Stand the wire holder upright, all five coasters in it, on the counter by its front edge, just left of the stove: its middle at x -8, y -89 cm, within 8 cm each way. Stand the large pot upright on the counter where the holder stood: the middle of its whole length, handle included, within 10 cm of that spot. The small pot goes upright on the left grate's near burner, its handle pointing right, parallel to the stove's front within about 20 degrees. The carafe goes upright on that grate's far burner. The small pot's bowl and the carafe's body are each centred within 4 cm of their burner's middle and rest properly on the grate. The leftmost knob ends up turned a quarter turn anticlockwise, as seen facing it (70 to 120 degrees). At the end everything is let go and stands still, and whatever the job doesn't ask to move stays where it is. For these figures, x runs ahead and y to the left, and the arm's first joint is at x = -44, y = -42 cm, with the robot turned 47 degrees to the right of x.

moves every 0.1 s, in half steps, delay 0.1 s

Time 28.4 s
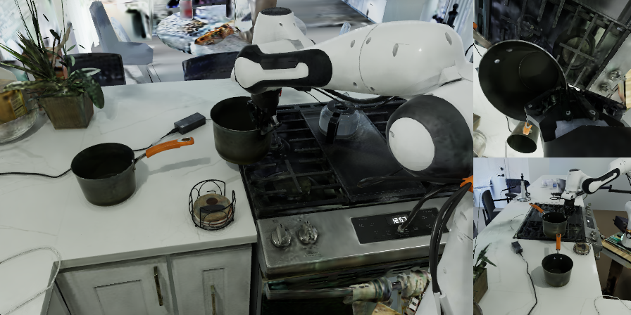C538 R515654471495599509552511415004e575572359

R400502559499524502495
R399504556500526500495
R397506556500526500496
R395508553499526502496
R396520541499524502495
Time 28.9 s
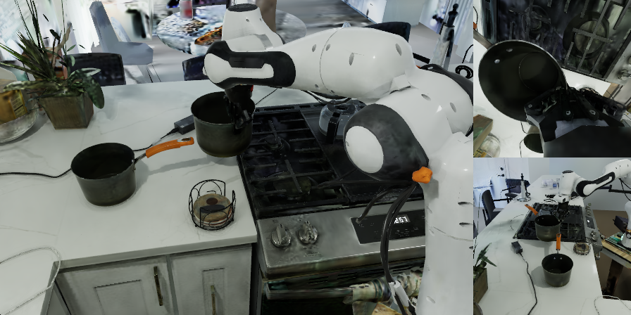C538 R499654478496599510542510410004e564579369

R399532530499524502496
R408538522499522502495
R432530515499518502496
R455534513501514502496
R474536512501512502496
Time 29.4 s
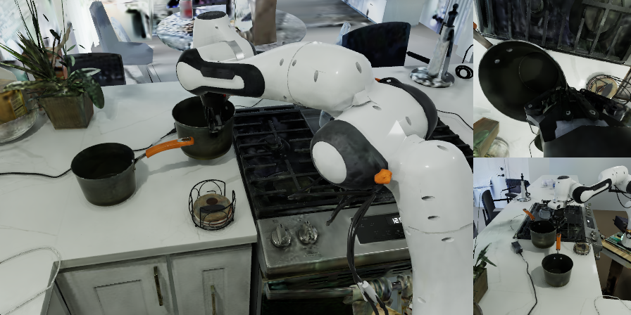C538 R484659481497600509534510407004e555588375

R485538511501510502496
R487536511501510502495
R484532512503508503496
R484528512505508505496
R484526512505508505495
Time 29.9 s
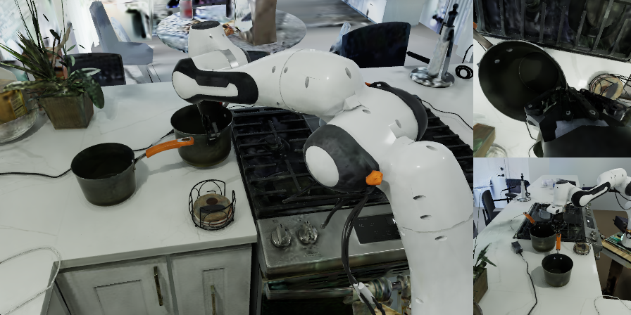C538 R482665480499600508533508406004e552591377

R485526511505508505496
R488526507505508505495
R488526507505508505496
R490520506505508505495
R493516504505508505495
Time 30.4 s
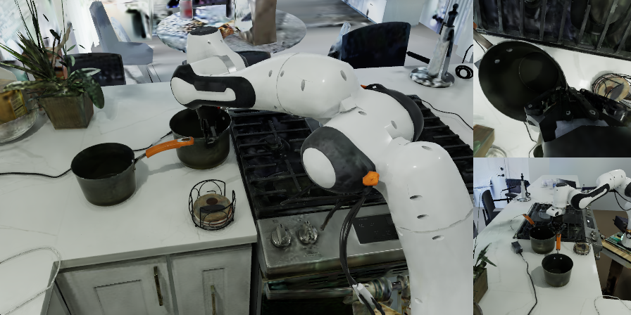C538 R480669481499600508532508406004e551592378

R493512504503508505496
R495512505503508505496
R495512505503508505496
R495512505503508505496
R495510503503506503496
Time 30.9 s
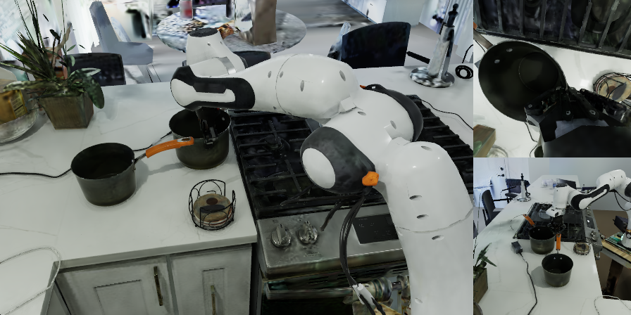C538 R480669481498600509531509405004e551592378

R500508500
R502508499
R507506496
R507506496
R507506496
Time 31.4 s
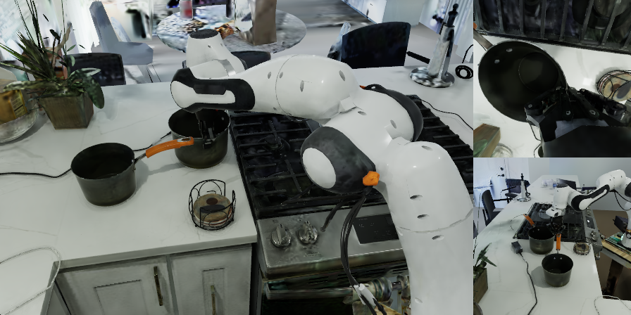C538 R478669482496599511529511405004e551592378

R507506496
R507506496
R507506496
R505506497
R505506497
